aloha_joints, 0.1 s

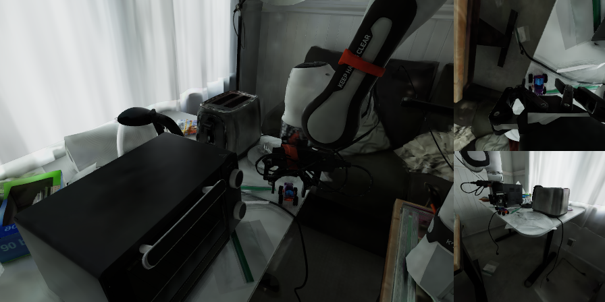R joints -14 0 7 -164 -2 166 63, 353 -37 40, 1 0 -100, 92 40 1, 77. Camera 184 542 505, 46 -73 -50, -84 -55 2
[-0.239, -0.002, 0.127, -2.870, -0.036, 2.897, 1.098, 0.87]

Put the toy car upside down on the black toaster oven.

[-0.241, 0.095, 0.114, -2.852, -0.084, 2.964, 1.132, 0.88]
